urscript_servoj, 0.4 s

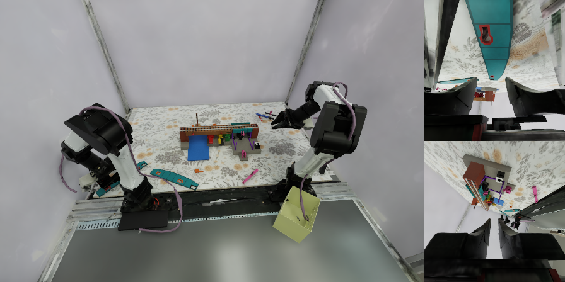R joints -22 74 65 -73 -32 65, 240 -270 198, 31 46 -83, -94 -1 -35, 18. L joints 62 86 44 -54 14 -70, 150 439 38, 16 -21 -96, 73 68 -2, 73. Camera -381 67 707, 73 -6 -69, -8 -100 0
servoj([-0.3816, 1.2916, 1.1276, -1.2742, -0.5597, 1.1398]) # right
rq_move(201) # right
servoj([1.0907, 1.5080, 0.7697, -0.9439, 0.2385, -1.2156]) # left
rq_move(40) # left

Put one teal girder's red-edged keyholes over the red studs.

rq_move(200) # right
servoj([1.0869, 1.5211, 0.7781, -0.9194, 0.2428, -1.2153]) # left
rq_move(37) # left
